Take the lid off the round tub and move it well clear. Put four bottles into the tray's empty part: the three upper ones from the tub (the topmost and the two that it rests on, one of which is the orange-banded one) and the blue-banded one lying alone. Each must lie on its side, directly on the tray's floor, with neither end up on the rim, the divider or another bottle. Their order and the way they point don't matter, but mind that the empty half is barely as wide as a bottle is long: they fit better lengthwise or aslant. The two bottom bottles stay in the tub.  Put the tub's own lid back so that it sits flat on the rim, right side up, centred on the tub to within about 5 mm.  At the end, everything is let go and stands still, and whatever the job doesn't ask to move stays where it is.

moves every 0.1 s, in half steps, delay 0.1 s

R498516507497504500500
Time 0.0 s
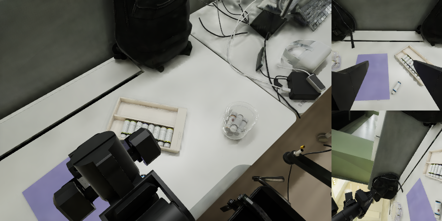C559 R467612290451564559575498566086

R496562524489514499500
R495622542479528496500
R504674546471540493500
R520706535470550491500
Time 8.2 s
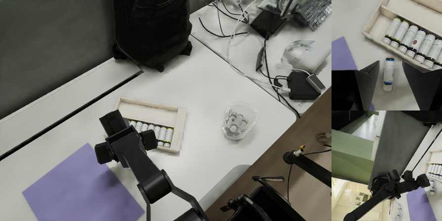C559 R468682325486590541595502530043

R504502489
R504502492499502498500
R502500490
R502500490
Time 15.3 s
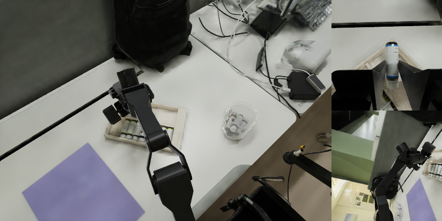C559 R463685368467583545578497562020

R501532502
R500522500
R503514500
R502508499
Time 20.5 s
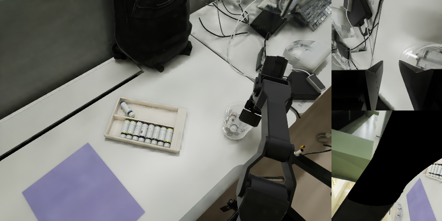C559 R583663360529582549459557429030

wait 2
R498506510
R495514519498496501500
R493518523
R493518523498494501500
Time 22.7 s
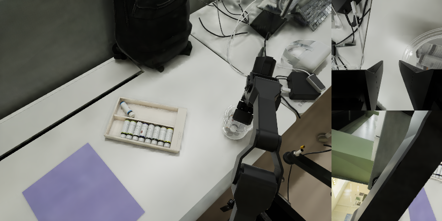C559 R578673365523587544462550422030

R493504488494500502500
R496506488
R493508488494500502500
R496506488493502503500
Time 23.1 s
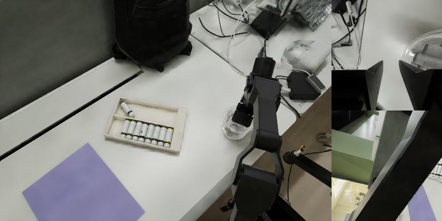C559 R577673363521588542461547421030

R496506488
R494510487
R494508487
R493506488
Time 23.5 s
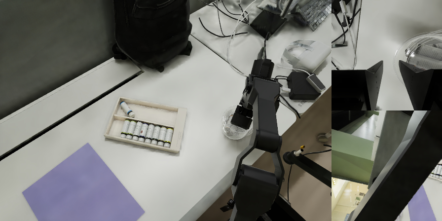C559 R576675360520590539460544419030

R497500493
R499500496
R500468497
R502436499
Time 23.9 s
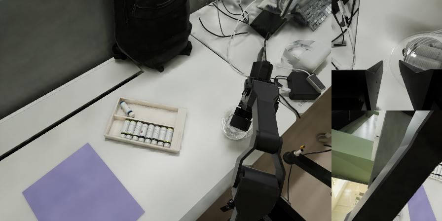C559 R575675359520590539460544419030

R503418500503500500500
R503416500
R500452500
R500484500
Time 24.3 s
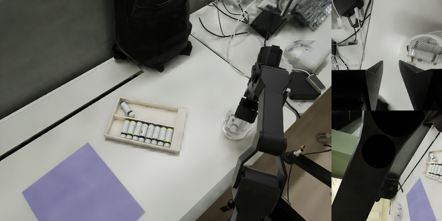C559 R575660359520589540460545420030

R500504500
hold
hold
hold
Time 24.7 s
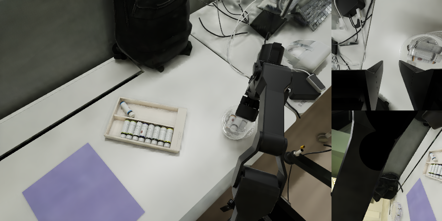C559 R575659359520589540460545420030

hold
R498502501502500499500
R498504501505500496500
R495504504506500495500
R493504503508500494500
R491504502509500492500
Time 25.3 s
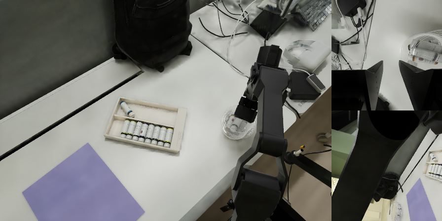C559 R575660360521588542461547421030

R490508500512500493500
R487510497514498492500
R485510491514500492500
R483510483515500490500
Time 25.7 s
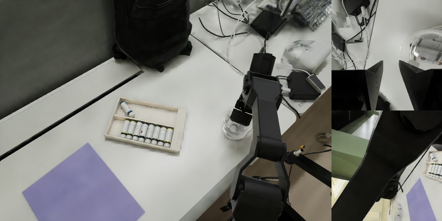C559 R573661359526583550464556425030

R480512478515500490500
R479512474518500491500
R475512466517500492500
R475512459517500492500
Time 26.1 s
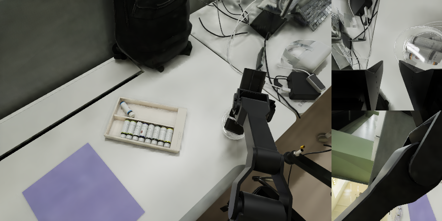C559 R569663356530576557468565431030

R475510453517500492500
R477512449517500492500
R476510448517500492500
R476510445517502492500
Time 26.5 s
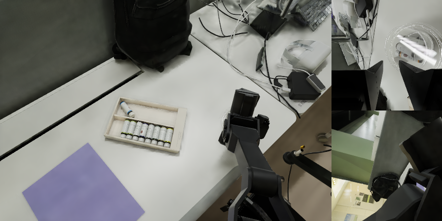C559 R564665347534567566472574439030

R478506444515502493500
R479506445513500494500
R483504450512500496500
R485502456510500497500
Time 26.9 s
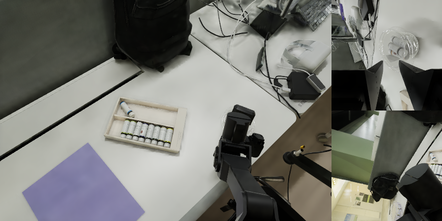C559 R560666336537558572476581447030

R488504463507502497500
R491502473506500498500
R495502484
R498500491
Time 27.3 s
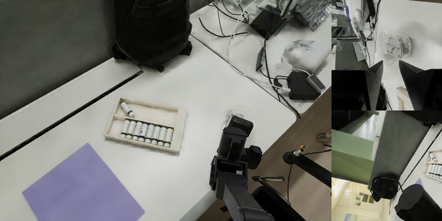C559 R557667328539553575477585452030

hold
hold
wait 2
R503510503
R504522505
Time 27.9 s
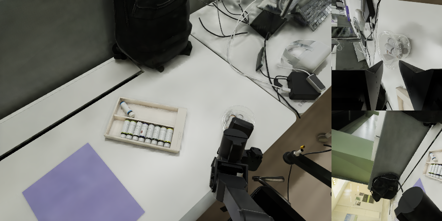C559 R557667328539553576477585452030

R505528506
R507530505
R507530505
R505520503
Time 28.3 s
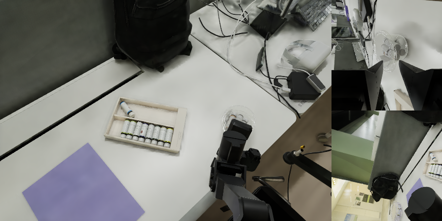C559 R558672329539553576477585453030

R507512512
R511508520
R513508526
R510508522
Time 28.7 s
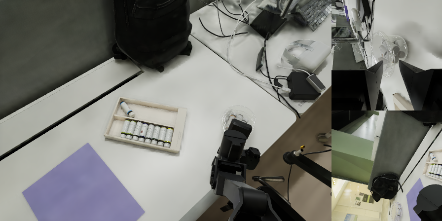C559 R560675331539553576477585452030

R508504517
R507502512
R503490507509500495500
R503478503518502491500
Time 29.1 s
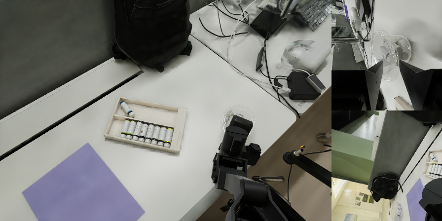C559 R562676334539552576477585453030

R500478500521502488500
R501478502521500488500
R500482500520500489500
R500480500520500489500
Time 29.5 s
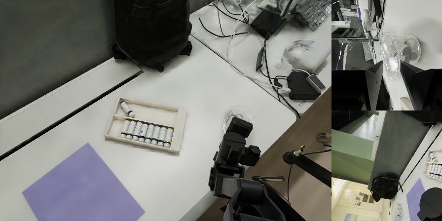C559 R562672335542538582484593466030

R502490499512500493492
R502498499503500497492
R500500500500500500485
R500500500500500500489
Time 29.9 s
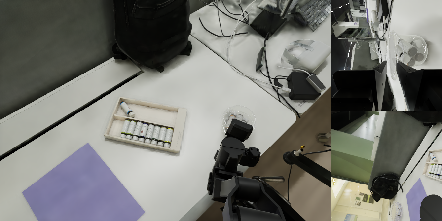C559 R562670335544530585488595473016

R500502500500500500492
R500500500500500500496
R500500500500500500495
hold
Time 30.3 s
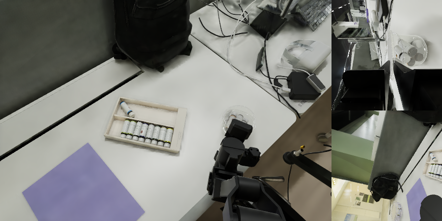C559 R562670335544530585488595473004

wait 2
R499460498
R499418498
R500438500
R500478500
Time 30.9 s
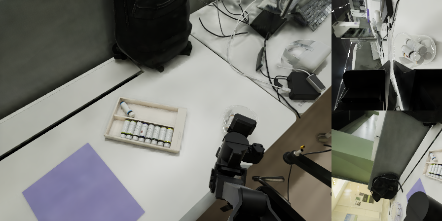C559 R562661335544530585488595473004

hold
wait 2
R483504501498496501496
R436514503494484502514
R376524499490468503496
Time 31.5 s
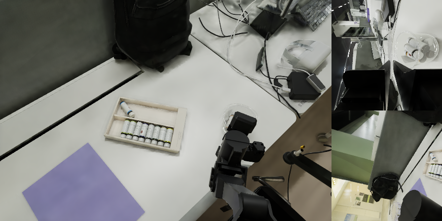C559 R559660335542531585488595471004

R331534487485454504495
R310540471481446505494
R310542452480446503500
R331538441481450502500
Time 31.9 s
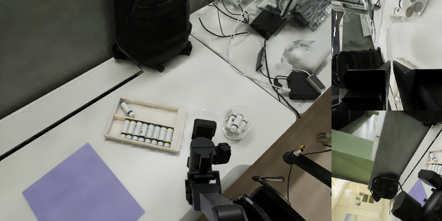C559 R526666331512541590497591459003

R368530442484460500500
R423520459492474499497
R469508484497488500497
R495502497
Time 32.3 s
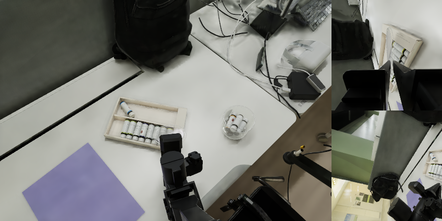C559 R503672321491549587507587451003

hold
hold
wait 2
R501512502
R503524503
